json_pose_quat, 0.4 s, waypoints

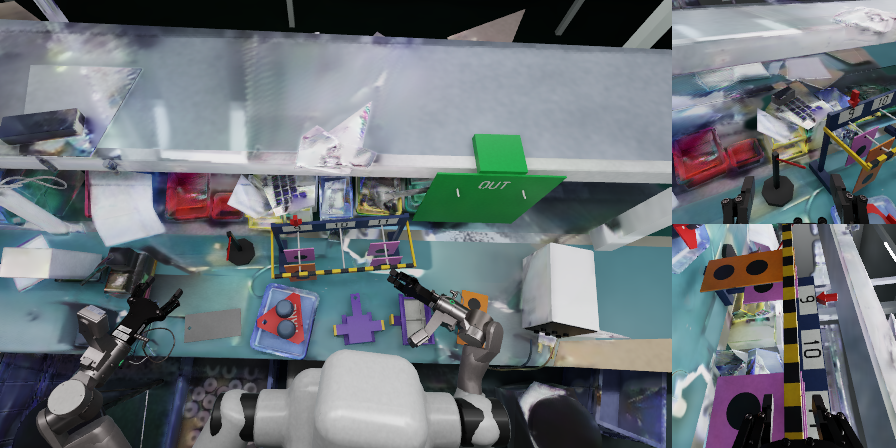R 344 -123 219, 55 83 -11, 18 2 98, 37. L 257 447 396, 89 -37 -26, -37 -93 3, 70. Camera 77 54 1222, 39 -1 -92, 2 -100 2
{"right": {"position": [0.344, -0.123, 0.219], "rotation": [0.149, 0.266, 0.697, 0.649], "gripper": 0.037}, "left": {"position": [0.257, 0.447, 0.396], "rotation": [0.126, 0.780, -0.143, 0.596], "gripper": 0.070}}

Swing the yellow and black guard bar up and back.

{"right": {"position": [0.347, -0.117, 0.216], "rotation": [0.148, 0.266, 0.699, 0.647], "gripper": 0.036}}
